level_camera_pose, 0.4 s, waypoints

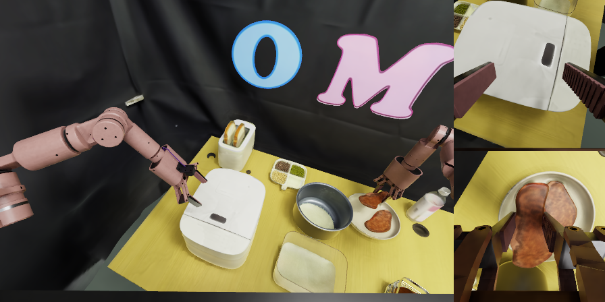R 618 741 482, 0 100 1, 33 1 -94, 34. L -74 578 382, 57 82 -8, -13 0 -99, 80. Base. Camera 841, 0 71 70, 100 0 0
R654685371500600501533501406034 L481644346557582492487500401080 B500500500

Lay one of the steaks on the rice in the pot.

R655671370501600501534501406000 L482645346557582492487500401081
